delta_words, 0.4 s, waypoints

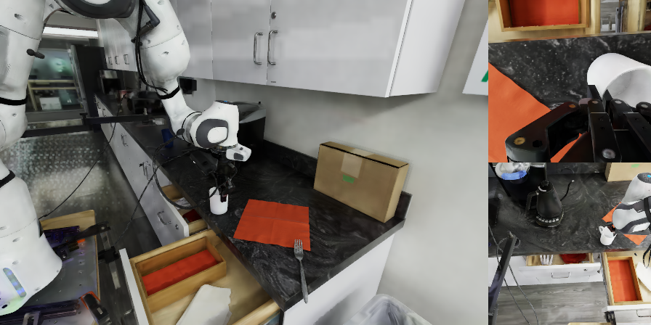R -68 440 756, -4 100 4, -51 -6 86, 6. Camera 511, 1 37 93, 100 -2 0

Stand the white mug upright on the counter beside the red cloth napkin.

R right 7 away 6 ccw 2 tipright 1 close 2
